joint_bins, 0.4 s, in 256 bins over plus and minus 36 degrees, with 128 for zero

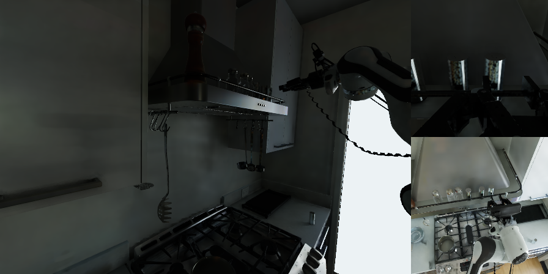R joints -58 -18 27 -68 62 119 141, 541 -14 871, 94 31 -14, 32 -95 -1, 43. Camera -15 687 691, 89 -46 -8, -45 -89 3

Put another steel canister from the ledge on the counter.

124 144 159 138 106 148 137 125
